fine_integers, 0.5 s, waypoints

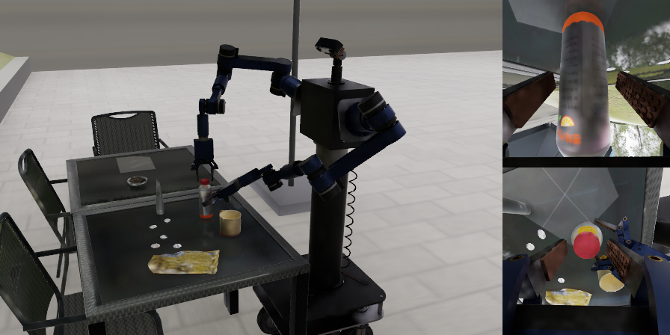R 485 -161 182, 0 0 -100, -98 18 0, 55. L 481 -156 76, 67 -49 -56, 59 81 1, 74. Camera 941 1675 922, -32 -88 -34, -94 34 0
48493,-16072,18206,-20119,24079,7,5532,48142,-15551,7581,6859,20740,-3526,7422

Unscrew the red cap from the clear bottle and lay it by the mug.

48680,-16141,18006,-20232,24071,-50,0,48448,-15877,7381,6819,20710,-3635,1644
